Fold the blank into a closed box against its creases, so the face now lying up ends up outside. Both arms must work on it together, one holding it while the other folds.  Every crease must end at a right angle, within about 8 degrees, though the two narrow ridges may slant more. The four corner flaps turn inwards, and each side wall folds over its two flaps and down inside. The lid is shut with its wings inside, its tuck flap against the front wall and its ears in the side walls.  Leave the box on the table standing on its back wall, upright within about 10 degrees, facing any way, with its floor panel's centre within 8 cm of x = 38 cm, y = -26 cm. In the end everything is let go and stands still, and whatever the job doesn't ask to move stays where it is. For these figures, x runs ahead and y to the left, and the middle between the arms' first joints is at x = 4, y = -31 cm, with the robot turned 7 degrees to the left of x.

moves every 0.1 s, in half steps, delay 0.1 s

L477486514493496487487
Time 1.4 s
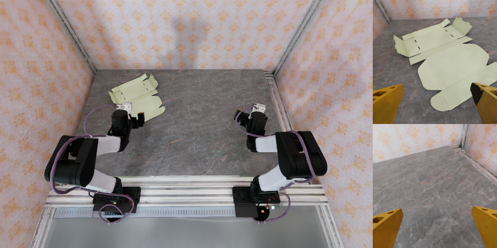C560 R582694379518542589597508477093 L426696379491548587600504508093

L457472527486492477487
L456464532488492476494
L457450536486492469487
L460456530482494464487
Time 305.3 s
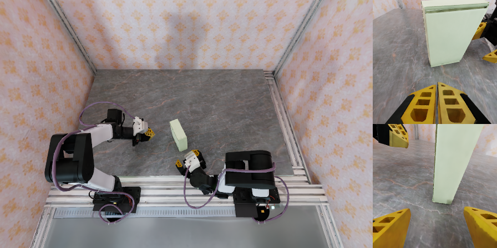C560 R498702325453526584584486552071 L462693348588543517520499402000

R507420527515528541500
R507430521512524536500
R505436520509522533500
R505442520509520530500
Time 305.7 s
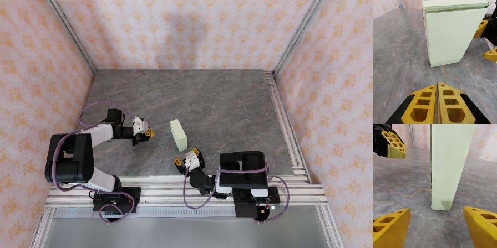C560 R499699326455521587587490548071 L462693348588543517520499402000

R505448517507518527500
R507458513505514523500
R507468510505510517500
R506476506503508514500
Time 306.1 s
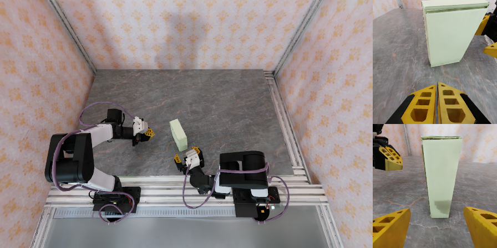C560 R499695327458516590590495543071 L462693348588543517520499402000

R503484503501504507500
R501492501
R497496500
hold
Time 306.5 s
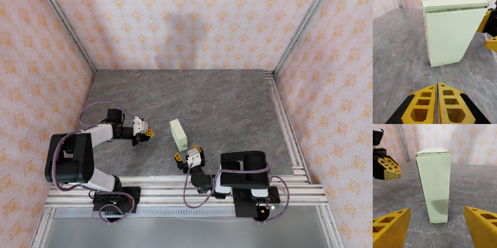C560 R499692328460512591592499540071 L462693348588543517520499402000

R499506499
R499508499
R499506499
R499506499
R499506499
R499506499
R499506499
R499504499
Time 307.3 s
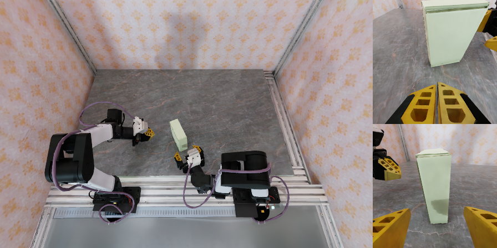C560 R499692328460512591592499540071 L462693348588543517520499402000

hold
hold
hold
hold
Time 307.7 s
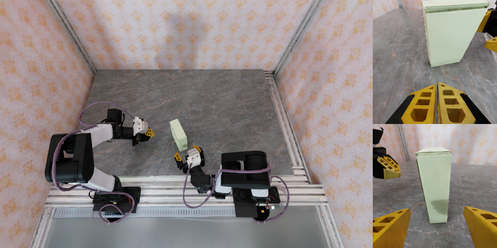C560 R499692328461513591592498540071 L462693348588543517520499402000

R493502513
R488502528
R482504536500500503495
R485508536500500500495
R484514527
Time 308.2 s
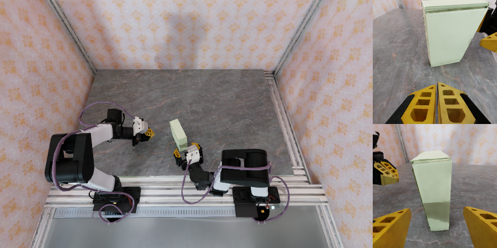C560 R498691332462512592592501539069 L462693348588543517520499402000

R488518514502496493500
R491520511502496493495
R493518513502496493495
R493514515
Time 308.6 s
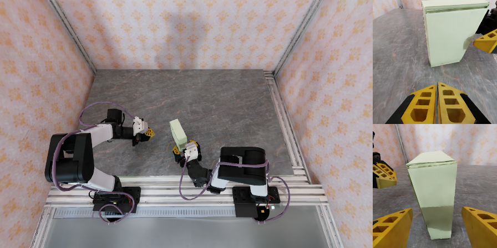C560 R496692335461512591592501539063 L462693348588543517520499402000

R491512517502498496495
R491512517502498496495
R491516514
R496518510500498494495
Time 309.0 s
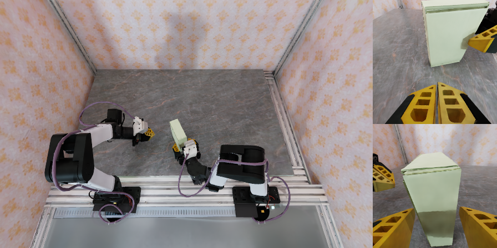C560 R495691338462512592592502539059 L462693348588543517520499402000

R496518504500498494495
R499518501500498494495
R500518503500498494495
R500518503500498494500
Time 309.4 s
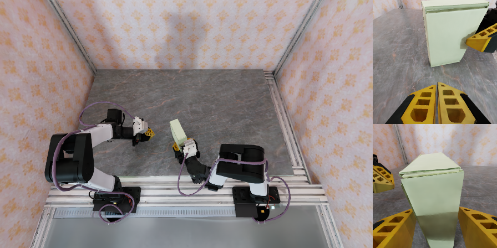C560 R495691338461512591592502539053 L462693348588543517520499402000

R500518503500498494500
R500514503
R499504501
hold
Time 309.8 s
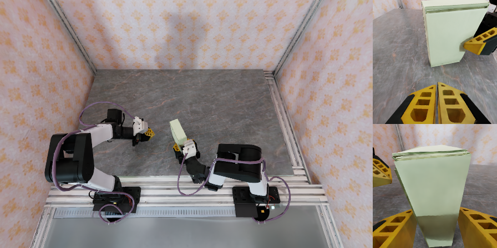C560 R495694338461514591592499540050 L462693348588543517520499402000

R500494500503500503495
R500494500501500501495
hold
hold
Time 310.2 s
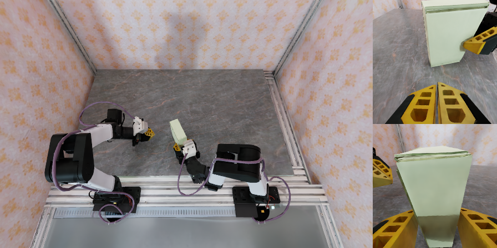C560 R495693338461513591592499540046 L462693348588543517520499402000

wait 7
R500498500500500500495
R500500500500500500495
hold
hold
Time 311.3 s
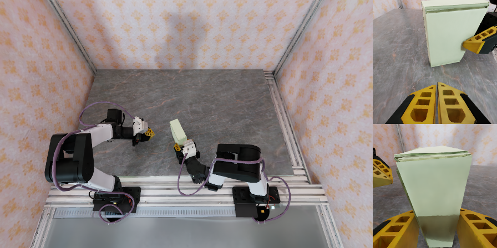C560 R495693338461513591592499540042 L462693348588543517520499402000

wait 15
R500500500500500500495
R500500500500500500495
R500500500500500500495
R500500500500500500508
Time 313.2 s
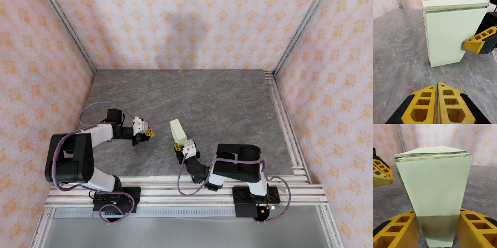C560 R495693338461513591592499540041 L462693348588543517520499402000

hold
R500490500497500500500
R501482501
R501482501
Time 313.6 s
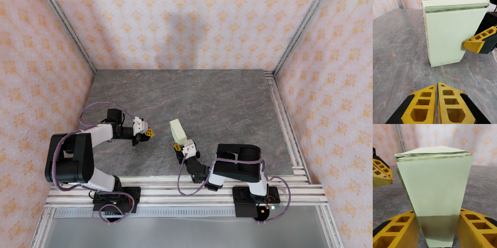C560 R495692338461513591592498540041 L462693348588543517520499402000

R501490501
hold
R501506499
R501504499
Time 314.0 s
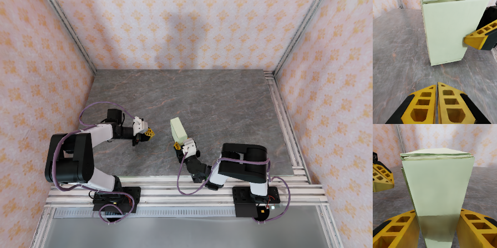C560 R495691338461513591592499540041 L462693348588543517520499402000

hold
hold
hold
hold
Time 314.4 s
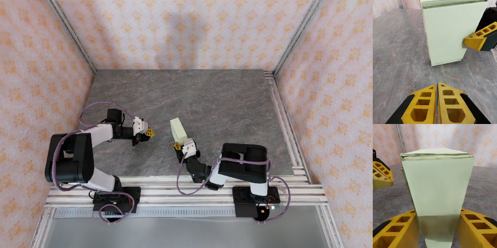C560 R495691338461514591592498540041 L462693348588543517520499402000

hold
hold
hold
hold
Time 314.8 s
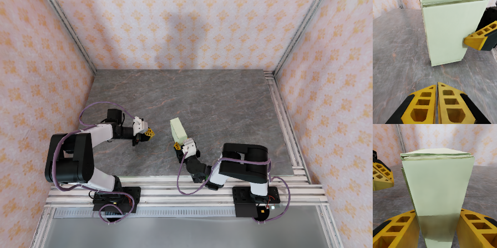C560 R495691338460514591592499540041 L462693348588543517520499402000

R499482501486500494500
R499462501472500488500
R500456506462500484500
R501476510457500478500
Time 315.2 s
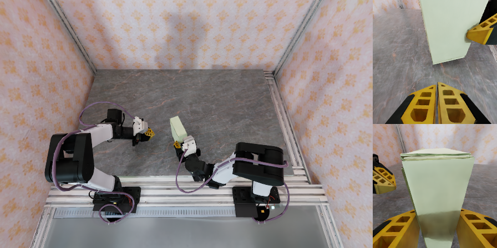C560 R494684339460519590591503540041 L462693348588543517520499402000

R511528509450498462500
R518558505444496454500
R521552505444496456500
R521534505447496462500
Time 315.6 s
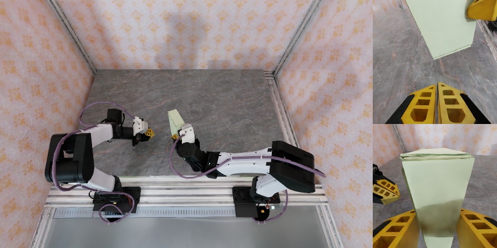C560 R494679342462540583592504540041 L462693348588543517520499402000

R521522508450496468500
R521518508450496471500
R520520509450496471500
R518524510450496471500
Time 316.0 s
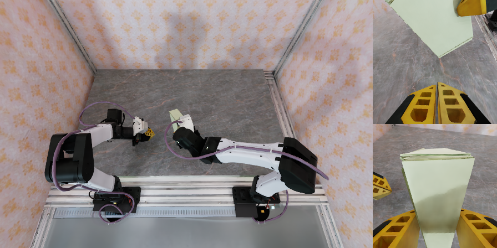C560 R495678345467562571592503539041 L462693348588543517520499402000

R517538509447496468500
R520552506444496465500
R521556505444494465500
R521552505446494466500
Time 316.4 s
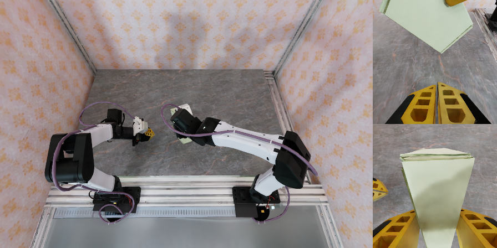C560 R496676350473579556592504539041 L462693348588543517520499402000

R520550503447494468500
R517552503446492466500
R520556500446490466500
R521558499443488466500
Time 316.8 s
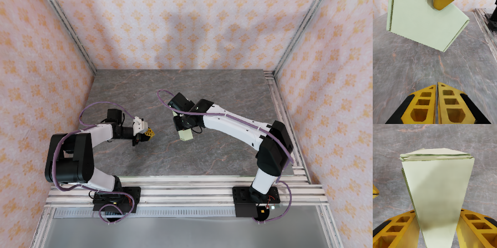C560 R497678356482592534593504536041 L462693348588543517520499402000

R524560493444488468500
R524560491447488468500
R523556483454488472500
R523554478458488474500
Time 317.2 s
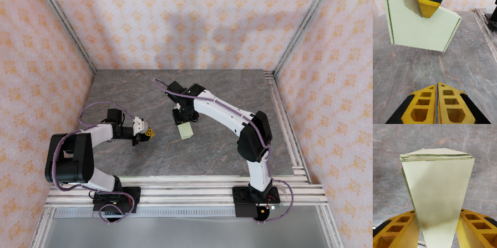C560 R497682360490598516593504536041 L462693348588543517520499402000

R523550478464490477500
R520548481465490478500
R520550483465492478500
R520546483469492480500
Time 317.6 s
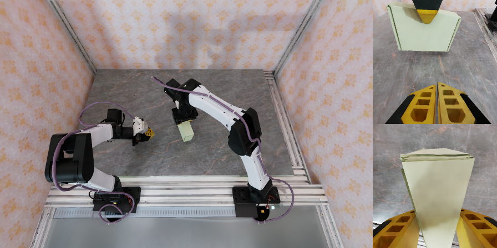C560 R497685360494600505593503537041 L462693348588543517520499402000

R522546482475492483500
R523544478479492484500
R519538482483492486500
R517538483485492487500
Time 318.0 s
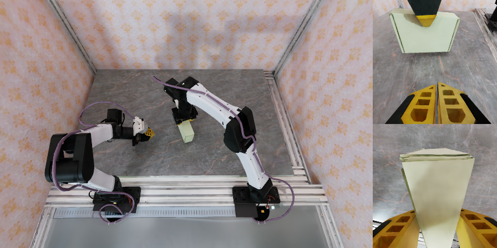C560 R498686360496600501593503537041 L462693348588543517520499402000

R517538483485494487500
R517538483485494487500
R517538483485494487500
R517538483485494487500
R516534485486494488500
R512526489490496490500
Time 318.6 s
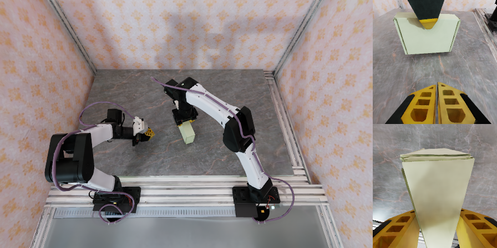C560 R499688359499600497592502539041 L462693348588543517520499402000

R507510493494498494500
R504502496
hold
hold
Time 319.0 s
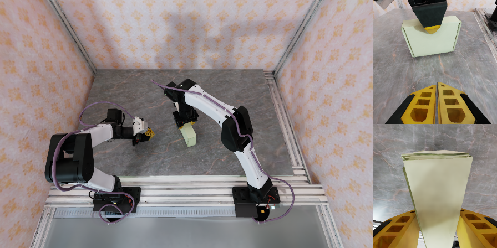C560 R500691358503600493592500540041 L462693348588543517520499402000

R497498503
R497498503
R497498503
R497498503
hold
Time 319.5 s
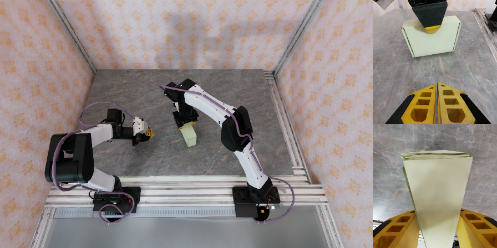C560 R500691358503600493592500540041 L462693348588543517520499402000

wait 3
R499502501
R499504501
R499504501
R499506501
R499506501
R499508501
R499508501
R499510501
R499510501
R497512500
R497512500
R499514501
R499514501
R499516501
R499516501
R499518501
R499516501
